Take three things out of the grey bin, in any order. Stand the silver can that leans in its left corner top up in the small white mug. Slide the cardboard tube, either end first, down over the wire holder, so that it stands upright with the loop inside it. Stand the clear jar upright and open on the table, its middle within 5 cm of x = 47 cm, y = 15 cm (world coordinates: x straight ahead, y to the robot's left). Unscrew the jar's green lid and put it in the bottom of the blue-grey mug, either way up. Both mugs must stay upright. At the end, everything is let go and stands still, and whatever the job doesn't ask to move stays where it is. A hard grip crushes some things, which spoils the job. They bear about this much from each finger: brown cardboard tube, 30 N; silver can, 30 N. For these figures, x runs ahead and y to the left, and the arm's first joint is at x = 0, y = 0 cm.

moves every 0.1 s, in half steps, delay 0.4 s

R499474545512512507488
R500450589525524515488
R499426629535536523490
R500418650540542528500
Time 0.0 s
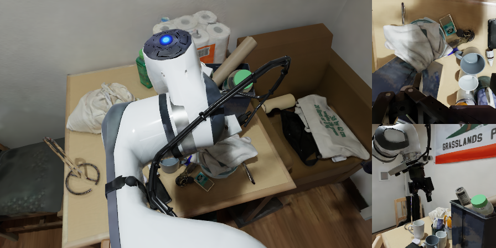C555 R505642335516597516409521464088e511570205

R501416661540544528500
R501416666540544528500
R499416666540544530500
R499416666540544530500
R502440621528532522500
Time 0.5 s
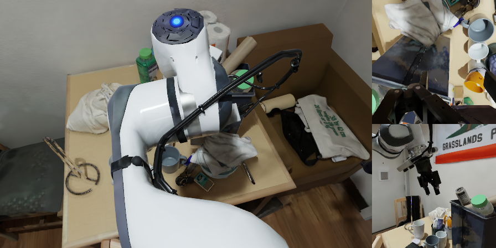C555 R504632350510594531403516482076e511569210

R504464578516520515500
R502482541506510508500
R502488523503506507500
R501490515503504505500
R502492513
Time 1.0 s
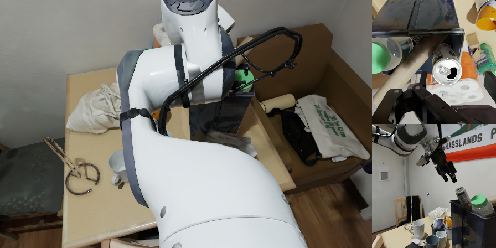C555 R504618375507586550400503508076e509570222

R502496510
R500498509
R498500505
hold
hold
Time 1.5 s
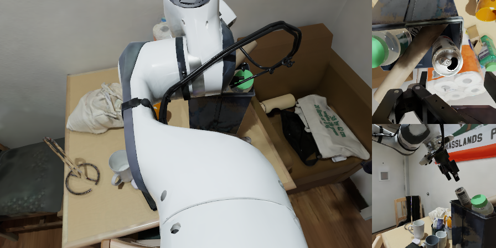C555 R504617379506585552401500511076e508570225

hold
hold
hold
hold
R505532515502498499500
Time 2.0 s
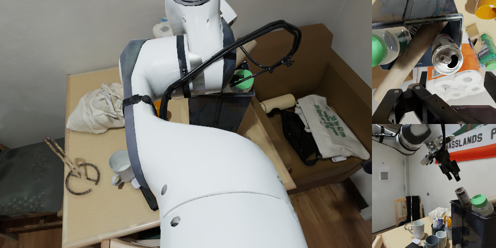C555 R504617380506585552401500512076e508570226

R509562533
R512592549
R514610558502496499500
R512598549
R510578540
R507552525501494497500
R503532516501494497500
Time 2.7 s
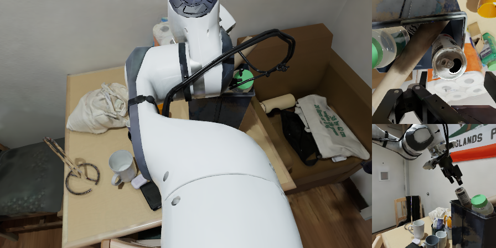C555 R505624384506585553401499512076e508571230

R503516505501494497500
R503508501499494498500
R503502496498494496500
R503500496498494496500
R503500496500494496500
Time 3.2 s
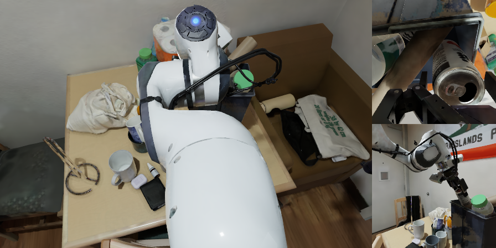C555 R506637392505584554401498513076e507573239

R503500496500494496500
hold
hold
R498500496
R496500497
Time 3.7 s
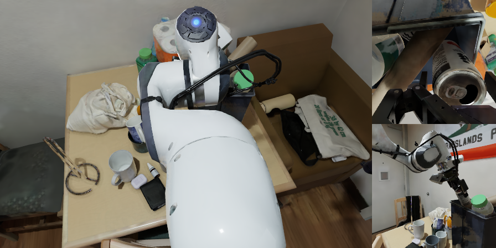C555 R507637392505584554401499512076e507573239

R496502495
R496502497
R498502496
R500502496
hold
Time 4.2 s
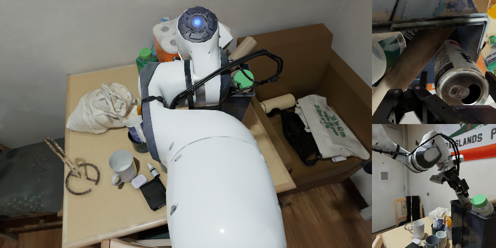C555 R507637392505584554400500510076e507573239

hold
hold
R501498497
R499498498
hold
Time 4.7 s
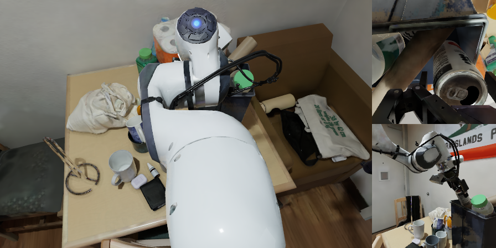C555 R507638392505584554400500510076e507573239

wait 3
R500500500498500501473
R500500500498500501473
R500500500498500501475
R500500500498500501484
R500500500498500501493
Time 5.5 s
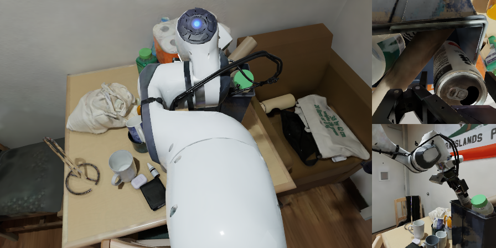C555 R507637392505584554400500510075e507573239

hold
hold
hold
hold
hold
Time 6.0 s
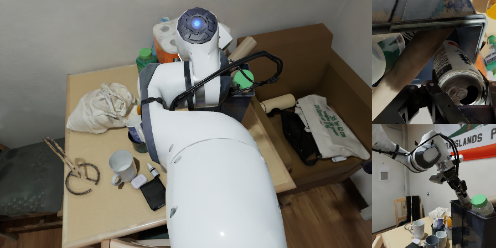C555 R507637392505584554400500510049e507573238

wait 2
R503474492
R508446483
R508400470
R509364458
R486350447497498499500
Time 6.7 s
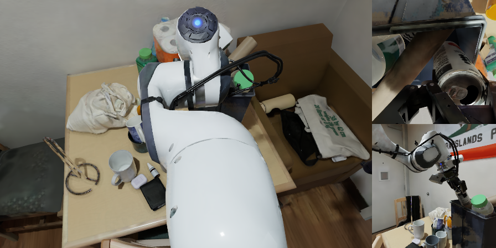C555 R507637391505584554401499510049e507573238

R460350439493494499500
R410396441479488499500
R371438448468482497500
R351482460459478497500
R344506474454478497500
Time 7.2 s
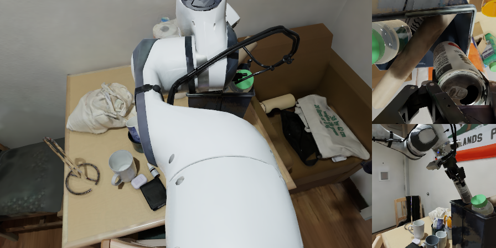C555 R507620385505586551400500510049e507571233

R376556499454478497500
R406596520456480496500
R450634539463482497500
R481656549468486497500
R498662547472488498500
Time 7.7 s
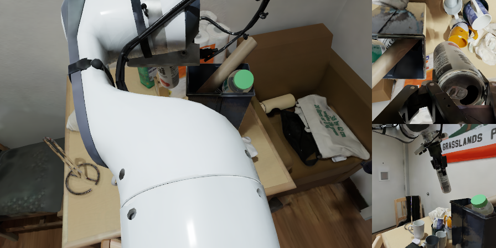C555 R482610370500596529400501496049e504572235

R506660541474490497500
R510652535484494499500
R511648532493498499500
R510646531
R511650524507502501500
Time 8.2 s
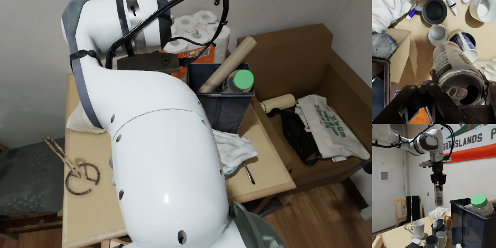C555 R472637372500600504401500484049e499579252

R510652517507502501500
R511654515507502501500
R510608513507502501500
R510562513509502500500
R509520514509502500500
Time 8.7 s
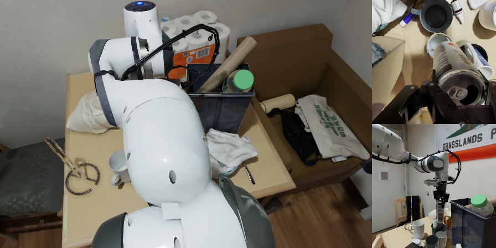C555 R472666376500600496402500481049e498585261

R509498514509502500500
R509492514509502500500
R508494512509502500500
R509494509507502501500
R509498500
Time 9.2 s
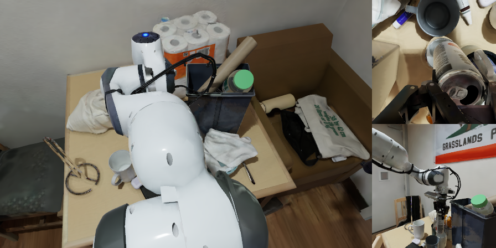C555 R472683376500600495402499481049e497587264

R507500497
R502502495
hold
hold
hold
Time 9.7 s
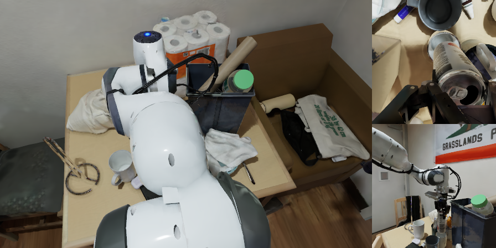C555 R473682378500600499402499482049e498587264

hold
hold
R501510502
R504522503
R504546503
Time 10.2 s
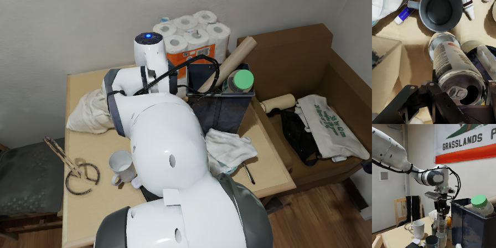C555 R474682377500600499402499482049e498586263

R504568503
R504582505
R503584507
R504576509
R502562510
R504550509
R504540509
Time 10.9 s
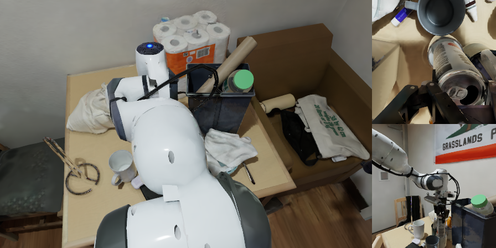C555 R474690376499600499402499482049e498587264

R504534509
R504530509
R504528509
R504528509
R504530509
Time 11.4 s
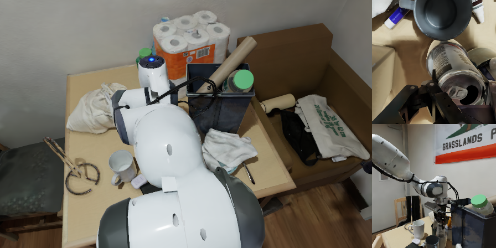C555 R473700376499600499402499482049e497590267

R504526509
R504520509
R504516509
R504512509
R504510509
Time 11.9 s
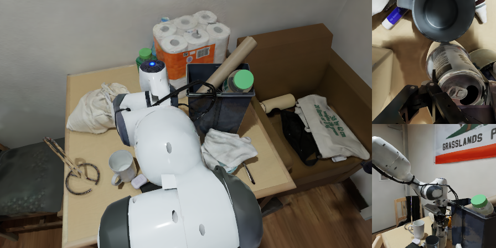C555 R473704376499600500402499482049e497591268

R502506510
R502502508
R501502506
R502502504
hold
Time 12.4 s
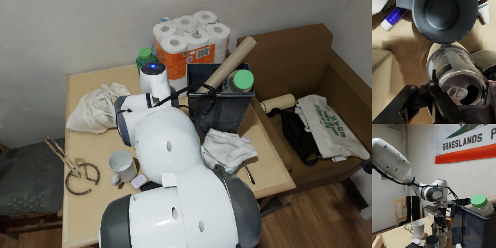C555 R474706376499600499402499482049e497591269

hold
hold
hold
hold
hold
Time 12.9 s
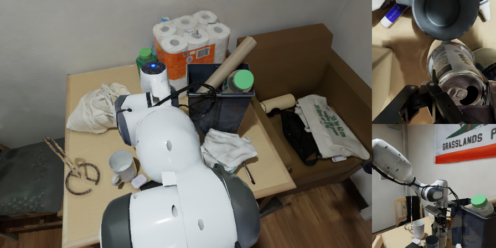C555 R474706377499600500402499482049e497592269

R503500496497500499519
R503500496497500499519
R501500497497500499517
R499496498498500501508
R497492499
R496492500
R497494499
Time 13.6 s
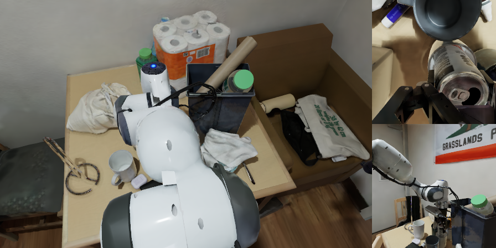C555 R474707377500600499402500482064e497592270

R497496499
R496498497
R496498497
R496500497
R496460497
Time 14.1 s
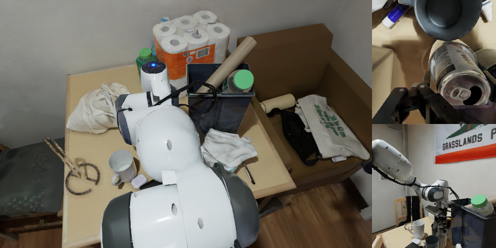C555 R474706377500600499402500482068e497592270

R496420497
R496380497
R497354495
R498336492503504501500
R498330490504506503500
R496328491504508503500
R496328491504512503500
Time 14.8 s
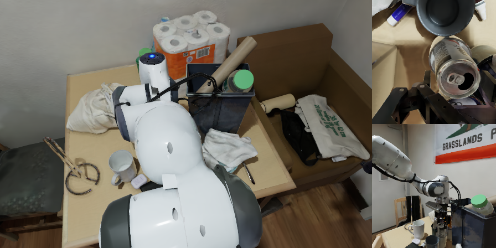C555 R474696378500600498402500481068e497590268

R492328493502514504500
R491330495503514505500
R499332503503516505500
R509334509504516505500
R538350524506524508500
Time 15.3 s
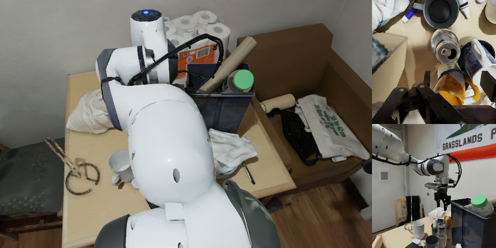C555 R475664377500600500402500482068e499584259

R563366539510532511500
R598406558516548515500
R621438573520558519500
R636476582520562519500
R644498589523562520500
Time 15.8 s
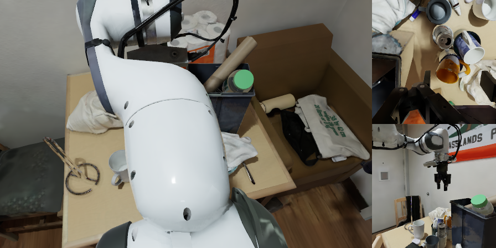C555 R478631376498600503401498489068e500582257

R644510594523562520500
R643514592523562520500
R645516591525562519500
R645512591525560519500
R646510590525560519500
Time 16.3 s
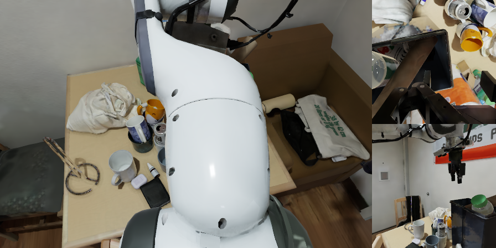C555 R501620384493599514402490517068e506582258

R647508592525560519500
R601506574519544513500
R554504554512528507500
R512500539509516505500
R493496532508512503500
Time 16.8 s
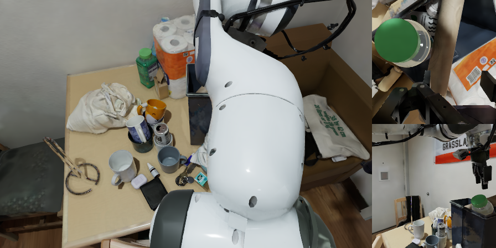C555 R533622399490594531417475550068e514586262

R492494526506510504500
R493496523505508502500
R496500520505506502500
R501504515
R502504508
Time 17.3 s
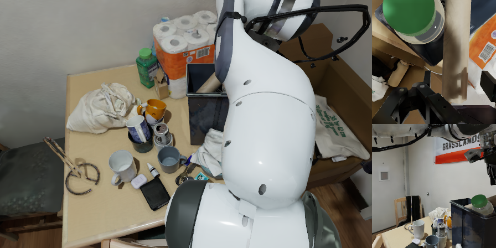C555 R544623404491592537425469559068e518589266

R503502501
hold
R501498497
hold
hold
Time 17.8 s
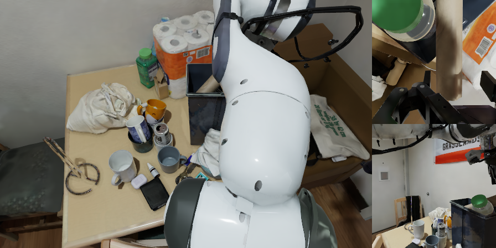C555 R543623407491591540428467560068e518590267

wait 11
R495536513499502498500
R493572528
R493588537
R495592540
R498574534
R499554527
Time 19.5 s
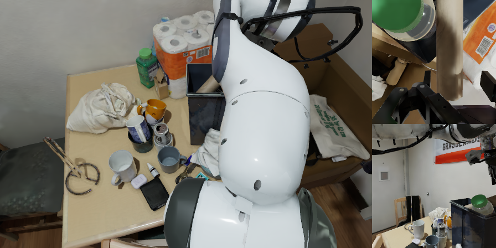C555 R543624407491591540428467561068e517590267

R500530518
R499514512
R500506509
R499504507
R499506507
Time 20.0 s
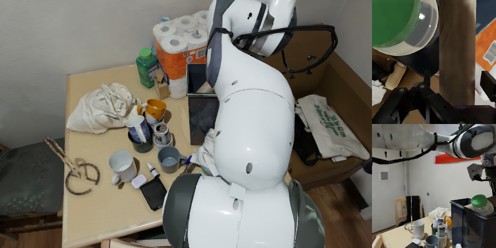C555 R542637412492592539428468561068e517593270

R498506505
R500506504
hold
hold
hold
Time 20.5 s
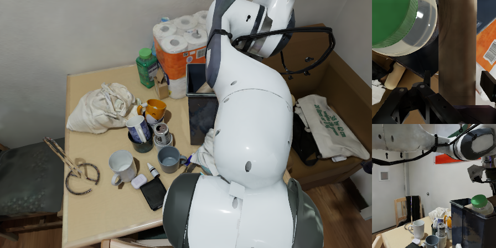C555 R542639413493592540428468561068e517593271

hold
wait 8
R500498500500500500477
R500498500500500500477
R500498500500500500479
R499500498500500500489
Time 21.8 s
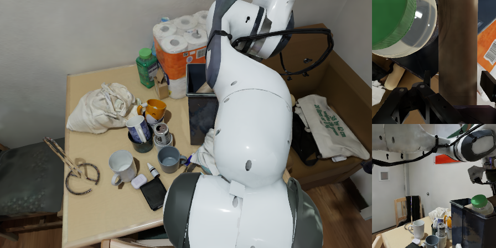C555 R542639414492591540428467561068e517594271

R499500498
hold
hold
hold
hold
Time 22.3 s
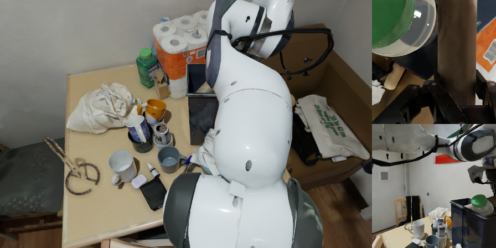C555 R542639414492591540428467561046e517594271

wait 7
R504472505504498503500
R507442510504498505500
R508396512511494508500
R506364513511490510500
R483352501515488508500
R459354493518484505500
R422394475516486497500
R422438471510486493500
R399462450511490486500
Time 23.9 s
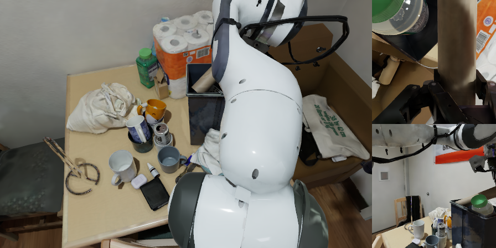C555 R542627414490589544429463560046e519594271

R384476433512492479500
R367480415515494475500
R352482397515496475500
R351484387516498477500
R355490385518498476500
